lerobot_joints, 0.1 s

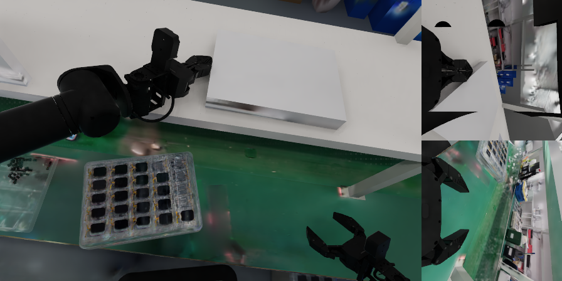R joints 42 -6 -62 -139 -14 40 69, 262 -457 134, 76 29 -59, 35 -94 -2, 108. L joints 63 150 71 -92 115 11 17, 644 -90 426, 71 -61 -34, -65 -76 0, 0. Camera 149 -9 912, 46 -13 -88, -7 -99 11
{"right_j1.pos": 42.2, "right_j2.pos": -6.5, "right_j3.pos": -62.1, "right_j4.pos": -139.1, "right_j5.pos": -13.5, "right_j6.pos": 39.7, "right_j7.pos": 68.5, "right_grip.pos": 100, "left_j1.pos": 62.6, "left_j2.pos": 150.2, "left_j3.pos": 70.7, "left_j4.pos": -91.9, "left_j5.pos": 114.9, "left_j6.pos": 11.3, "left_j7.pos": 17.3, "left_grip.pos": 0}

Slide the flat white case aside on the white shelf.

{"right_j1.pos": 42.2, "right_j2.pos": -6.5, "right_j3.pos": -62.1, "right_j4.pos": -139.1, "right_j5.pos": -13.5, "right_j6.pos": 39.7, "right_j7.pos": 68.5, "right_grip.pos": 100, "left_j1.pos": 62.9, "left_j2.pos": 152.5, "left_j3.pos": 71.1, "left_j4.pos": -90.5, "left_j5.pos": 115.5, "left_j6.pos": 11.2, "left_j7.pos": 18.2, "left_grip.pos": 0}
